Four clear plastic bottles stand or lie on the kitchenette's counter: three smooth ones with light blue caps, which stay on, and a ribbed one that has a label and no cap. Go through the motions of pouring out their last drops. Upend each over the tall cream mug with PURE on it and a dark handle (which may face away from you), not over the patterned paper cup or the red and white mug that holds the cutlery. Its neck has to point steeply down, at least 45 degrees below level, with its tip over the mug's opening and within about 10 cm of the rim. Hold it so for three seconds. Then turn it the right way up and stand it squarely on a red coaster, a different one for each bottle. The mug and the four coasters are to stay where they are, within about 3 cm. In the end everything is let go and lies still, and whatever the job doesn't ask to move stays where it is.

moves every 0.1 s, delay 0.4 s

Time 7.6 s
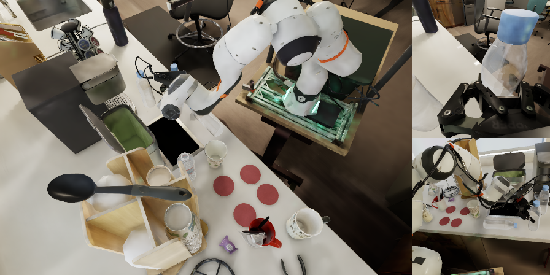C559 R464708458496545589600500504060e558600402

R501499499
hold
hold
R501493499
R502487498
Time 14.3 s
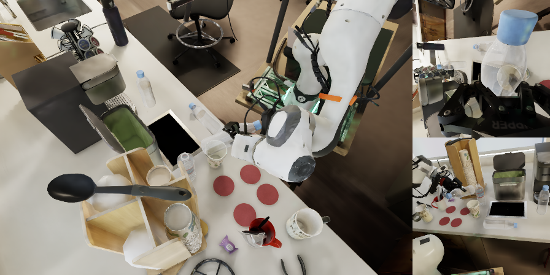C559 R520675357461565565542575449060e602573402

R518501463493507510490
R520502461494507510490
R520502460493507512490
R522502455492508514490
R518503463494507511490
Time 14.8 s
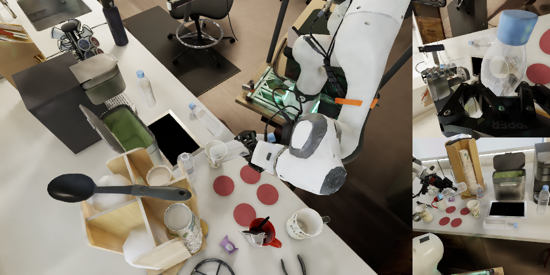C559 R528672345454565560530575441060e605574400

R519502461494506512490
R519502459493506513490
R521501455492506515490
R523500452491506517490
R524500451490506519490
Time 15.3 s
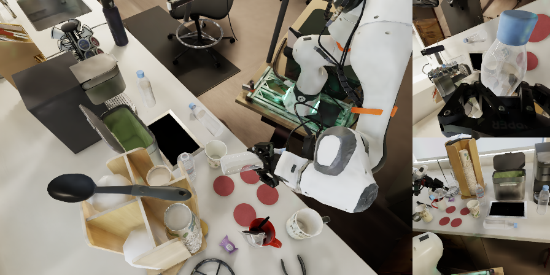C559 R536671333448564557517573434060e608576395

R521501456491506517490
R521501456491506519490
R521500456490506521490
R515502464492505517490
R516503466492504519490
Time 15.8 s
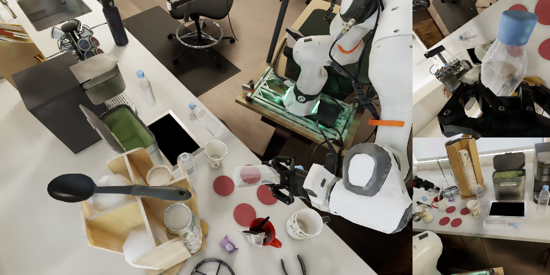C559 R545670319439560552500566425060e612579389

R516502467491504521490
R517502468490504524490
R519503469490504525490
R518504471490504526490
R515505473491503526490
